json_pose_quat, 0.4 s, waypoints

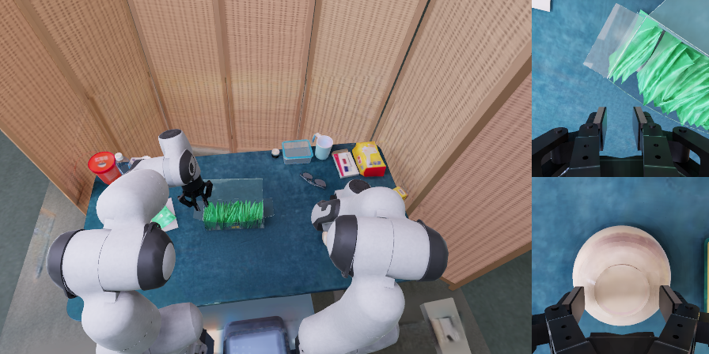R 402 -343 75, 0 -1 -100, 9 -100 1, 64. L 456 192 200, -21 -16 -97, 53 -85 2, 24. Camera -126 -22 1228, 57 -2 -82, -2 -100 2
{"right": {"position": [0.402, -0.343, 0.075], "rotation": [0.004, 0.999, 0.044, 0.000], "gripper": 0.064}, "left": {"position": [0.456, 0.192, 0.200], "rotation": [0.047, 0.953, 0.273, -0.122], "gripper": 0.024}}

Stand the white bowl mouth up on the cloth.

{"right": {"position": [0.405, -0.344, 0.069], "rotation": [-0.001, 0.999, 0.052, -0.001]}, "left": {"position": [0.461, 0.188, 0.203], "rotation": [0.056, 0.956, 0.264, -0.119]}}
